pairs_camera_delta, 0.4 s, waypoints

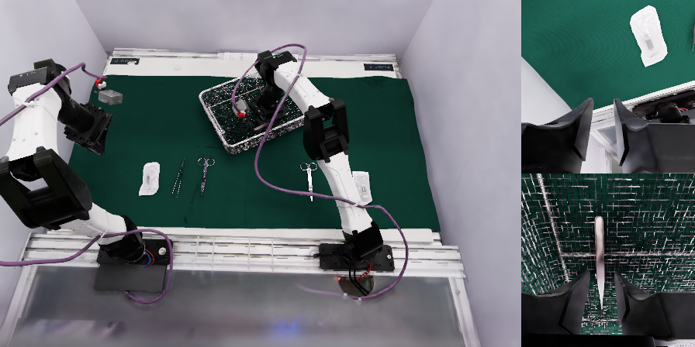R 37 -183 1043, -23 51 83, -46 -81 37, 32. L -442 -68 828, 8 29 95, 91 37 -19, 28. Camera 869, 0 -45 -89

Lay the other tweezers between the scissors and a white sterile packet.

R: position x=+0 y=-1 z=-4 rotation rx=+0.5 ry=-0.1 rz=+0.3 grip=-32 | L: position x=+0 y=+0 z=+0 rotation rx=+0.1 ry=+0.0 rz=+0.1 grip=+1
